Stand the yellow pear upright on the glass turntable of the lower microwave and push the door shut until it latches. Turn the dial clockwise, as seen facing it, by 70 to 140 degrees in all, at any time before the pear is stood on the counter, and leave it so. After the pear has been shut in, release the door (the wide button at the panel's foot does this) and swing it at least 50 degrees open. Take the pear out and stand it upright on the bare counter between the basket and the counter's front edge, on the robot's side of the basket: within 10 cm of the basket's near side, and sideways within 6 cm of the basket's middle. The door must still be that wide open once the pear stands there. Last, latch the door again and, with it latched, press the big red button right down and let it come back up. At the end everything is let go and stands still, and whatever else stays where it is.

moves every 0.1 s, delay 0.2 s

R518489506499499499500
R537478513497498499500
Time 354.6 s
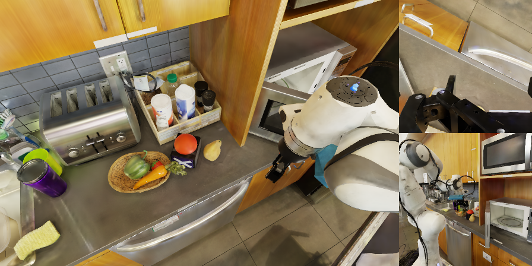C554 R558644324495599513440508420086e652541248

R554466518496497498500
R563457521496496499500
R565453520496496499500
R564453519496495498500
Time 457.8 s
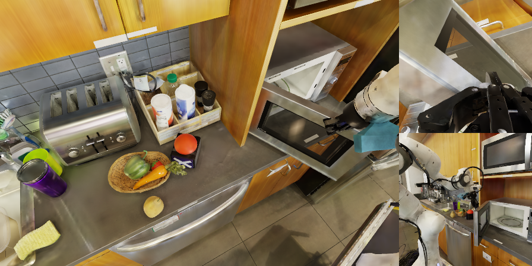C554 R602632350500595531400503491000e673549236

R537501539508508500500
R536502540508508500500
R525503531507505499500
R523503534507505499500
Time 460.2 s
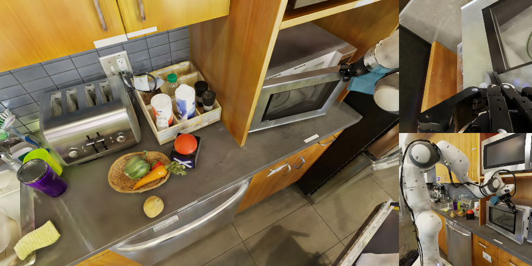C554 R636631411512583555404496527000e650541267

R490504537503502501500
R489503534
R487503532
R487503525
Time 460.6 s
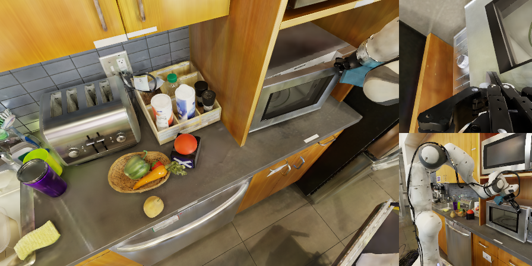C554 R636631419513582555405495530000e646542275

R486502525502498499500
R485502526502498499500
R484502528502498499500
R484502526502498499500
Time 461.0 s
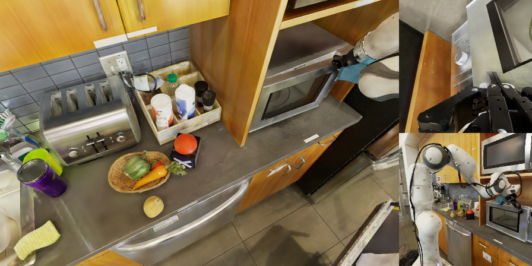C554 R635631422513582555405495531000e645543278

R484502526502498499500
R484501526502498499500
R484501526502498499500
R484502526
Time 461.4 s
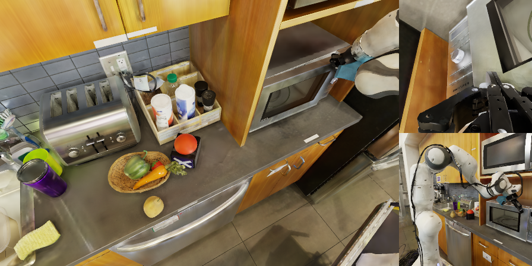C554 R634631425513582555405495530000e643543280

R485501524
R486501520
R488501517
R488501514
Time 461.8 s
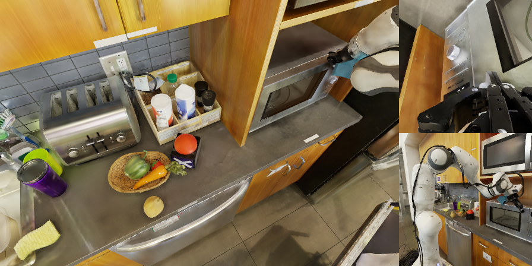C554 R633631428513582556405495530000e642544283

R488501514
R488501514
R488501514
R488501514
R491501499
R493501484
R495501469
R495501470
R489501462502498500500
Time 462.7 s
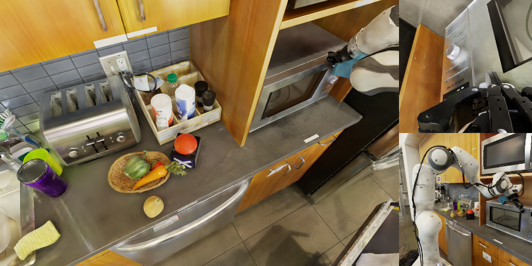C554 R633632427513582556405496530000e642544282

R483502457501497500500
R478503451500496499500
R468504451499494499500
R461504453499493498500
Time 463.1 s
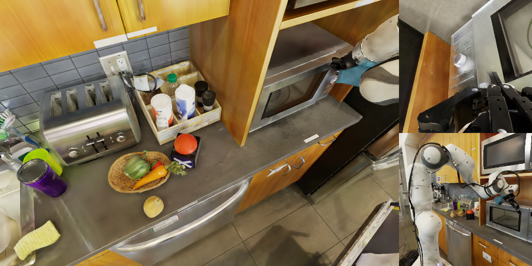C554 R633631418514582556404497528000e646542275

R456504457498493497500
R466504467499495497500
R466504469498495497500
R466504469498494496500
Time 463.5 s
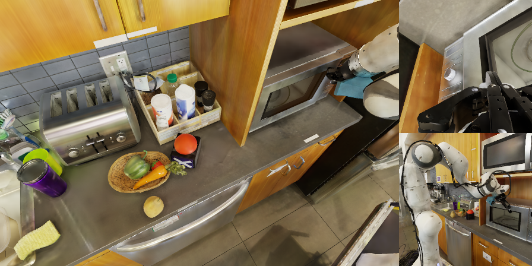C554 R624632406511583555402499521000e649541267

R461504467498493496500
R468503473499494496500
R468503472499494496500
R467504471499494496500
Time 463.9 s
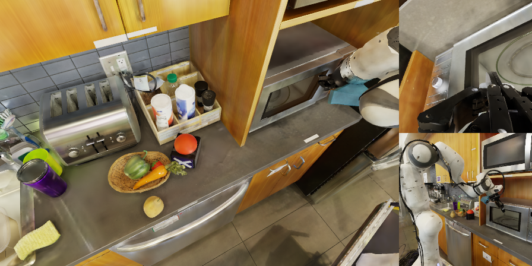C554 R615633398511584553401503515000e650541262

R462505467498493496500
R469504473499495497500
R468503473499495497500
R466504473499495496500
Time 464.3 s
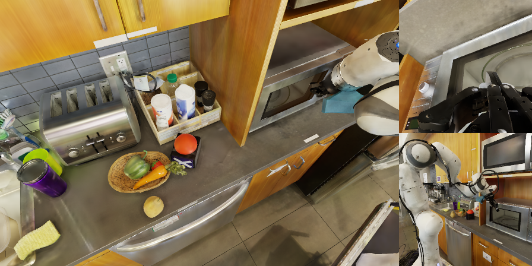C554 R606634391510585552401507508000e650541259

R460505470498494496500
R467504476499495497500
R466505476499495498500
R464505475499495498500
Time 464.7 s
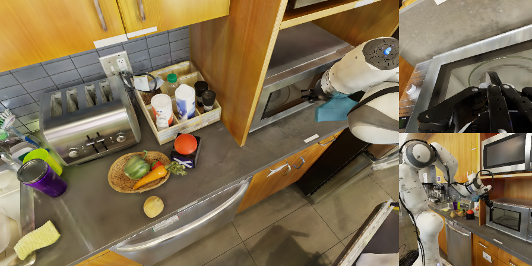C554 R597634384510586551401511501000e650541258

R459506472498495497500
R466505476498496498500
R464505477498496498500
R461505479498496498500
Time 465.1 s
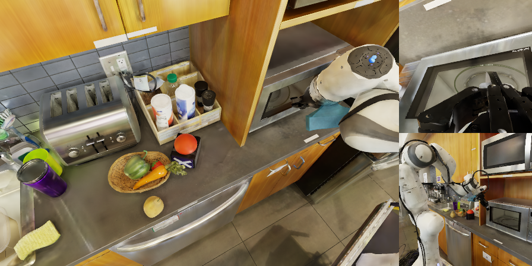C554 R587635377510586550401515494000e649541257

R456505478498495498500
R463504484498496499500
R460506486498496498500
R457507486498496498500
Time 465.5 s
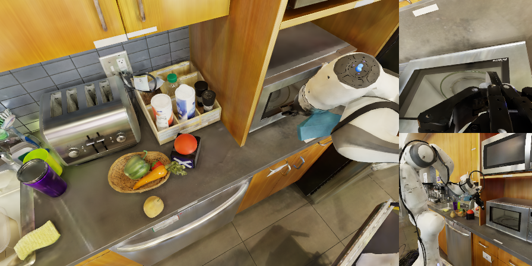C554 R578636370509587549402517488000e648541257

R451508484497495497500
R459507488498497498500
R458507488498497498500
R456508488498496498500
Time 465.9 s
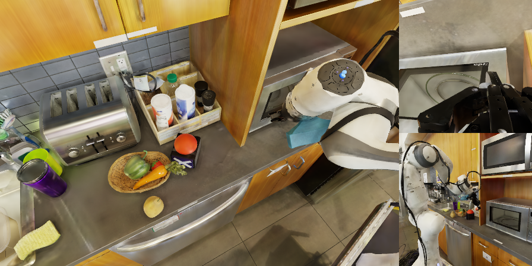C554 R568637365508588547403519482000e646540258

R450509485497495497500
R459508488498497498500
R457508488498497498500
R455508488498496497500
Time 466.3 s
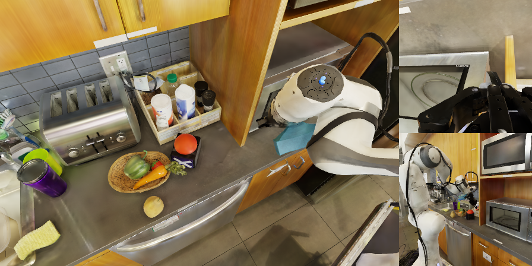C554 R558638360508588546405521476000e642541261

R449509485497496497500
R457508488498497498500
R455509492498497498500
R453510495498497498500
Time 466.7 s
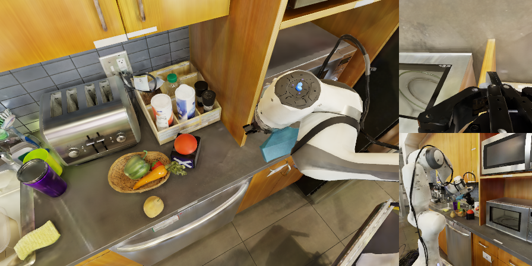C554 R548639355508589545407523471000e637541264

R447511495498497498500
R456511496
R453512500
R451513503499500499500
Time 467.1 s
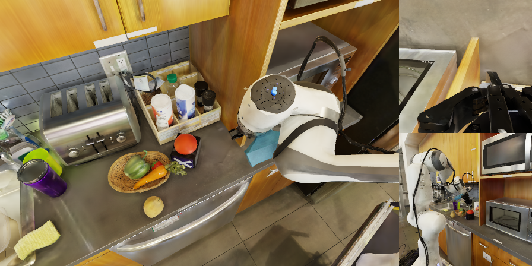C554 R537640353508590544409524466000e630542269

R445514506
R455513505
R453514509
R452514512
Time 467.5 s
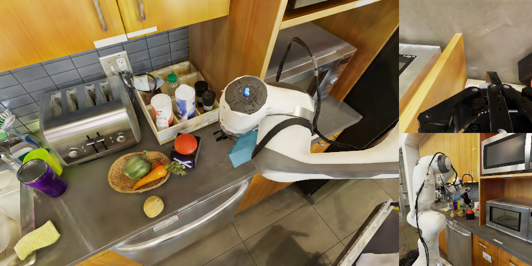C554 R526642353507590543410525464000e623545274

R447514515
R456512513
R454513515
R452514516
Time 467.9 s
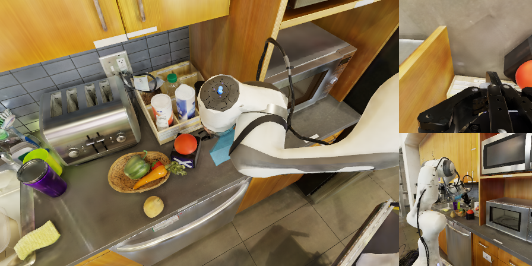C554 R515644355507591541410524463000e614550280

R449514517
R455513514
R459513513
R463511512
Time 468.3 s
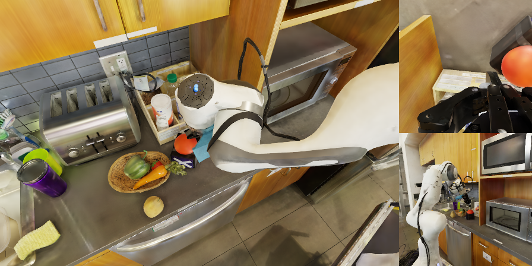C554 R505647358508591541410524463000e606555285

R466510511503501500500
R469509510503501500500
R473509508503500499500
R476508507503500499500
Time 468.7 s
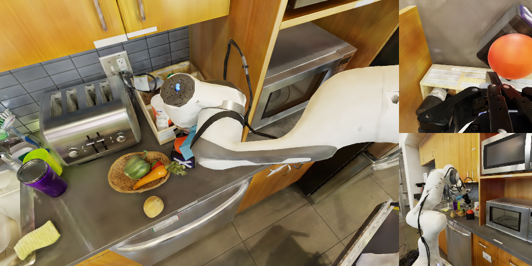C554 R497649360507591540410524464000e599561288

R478507506503500499500
R480507505503500499500
R481507505503500499500
R481507505503500499500
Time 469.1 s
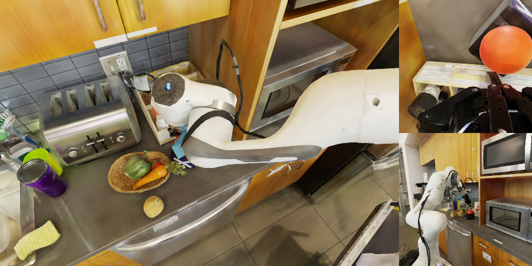C554 R492650362507591540410523464000e596565290

R484507504503499499500
R487506503503499499500
R489506502503499498500
R491505502503499498500
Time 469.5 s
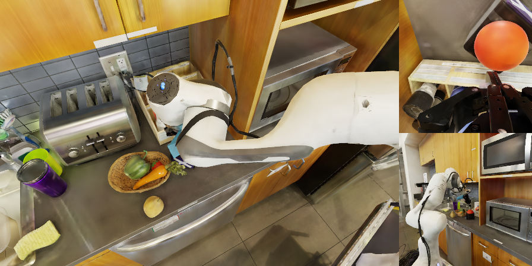C554 R490650362507591540409523465000e593567291

R491505501503499498500
R491505501503499499500
R492505501
R495504501
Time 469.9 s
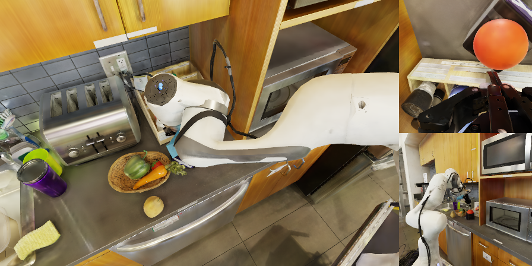C554 R489651363508591541410524464000e593568291

R498501501
hold
hold
hold
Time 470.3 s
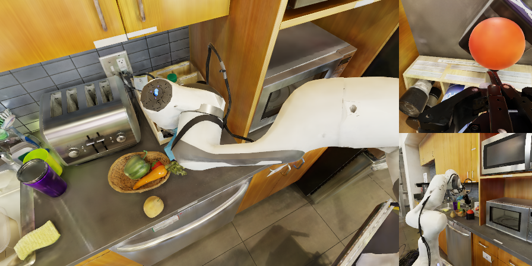C554 R487652363508590543410525463000e591570291

hold
hold
hold
hold
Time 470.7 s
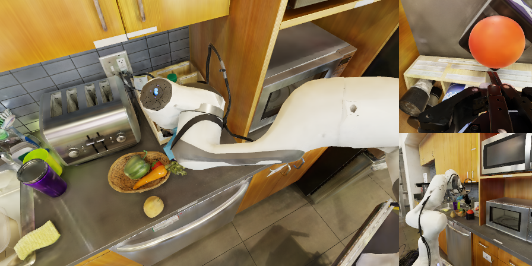C554 R487652363508590543410525464000e591570291

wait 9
R502509498
R502517498
R501522498
R499523500
R496523502
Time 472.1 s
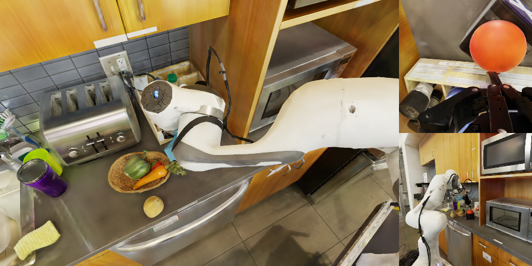C554 R488654362509590542410526465000e591570291

R494524504
R493523505
R493522506
R493519506
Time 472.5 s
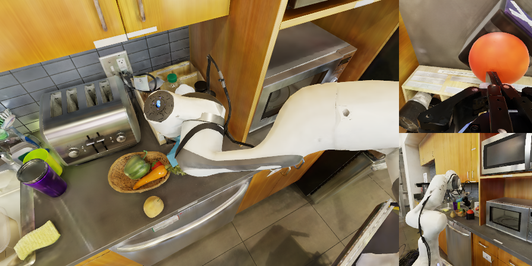C554 R489659361510590542410527465000e591570291

R493516506
R493517506
R493520506
R493523505
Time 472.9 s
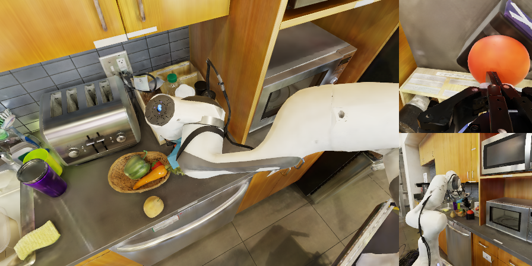C554 R489661361510590543410527465000e590571291

R493526505
R493526505
R494526505
R494526504
R494526504
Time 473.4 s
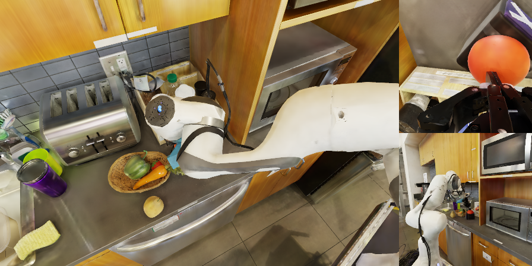C554 R489661361510590543410527465000e591570291

R494526504
R494526504
R494526504
R494526504
R494503504
R494479504
R498461492
R503445479
R510442461
R516446446497499500500
R521452438497499500540
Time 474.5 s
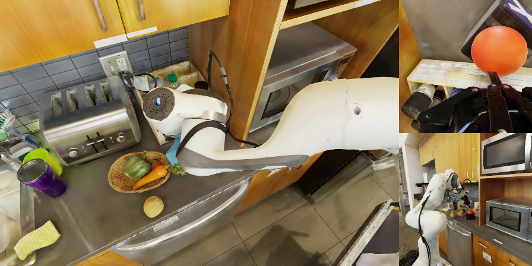C554 R489651360509589545409526466000e593567289

R525456436497499500540
R520472454497500500540
R515487473497500500540
R509499489497500501540
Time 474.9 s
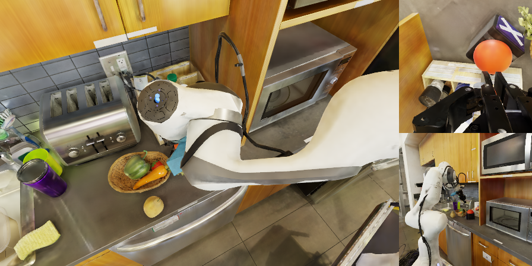C554 R493634344508589545410526465016e601557281

R504507497497501501540
R501508499497501501540
R499506500497501502538
R497503500498500502529
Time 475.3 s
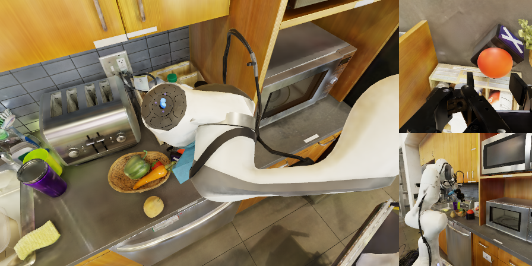C554 R497632339509589545411527465052e605553278

R496501501498500502520
R495500500499499502511
R496500500
R497500500
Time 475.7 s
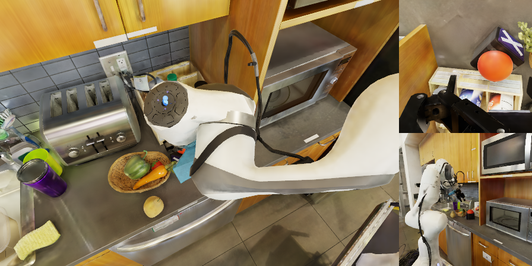C554 R497633339509590543410526465085e605553278

hold
hold
hold
hold
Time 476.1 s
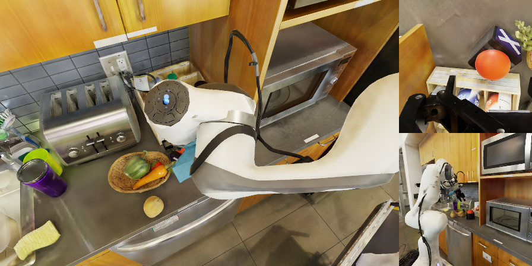C554 R497633339508590543410525465086e605553278

hold
hold
hold
hold
hold
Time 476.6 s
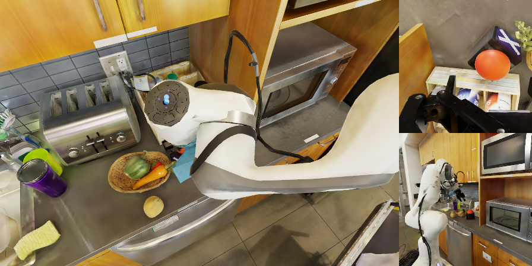C554 R497633339508590543410525464086e605553278

hold
hold
hold
hold
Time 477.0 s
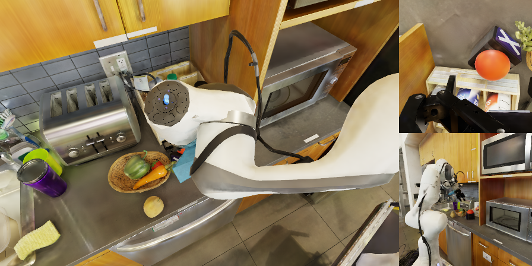C554 R497633339508590543410525464086e605553278

done
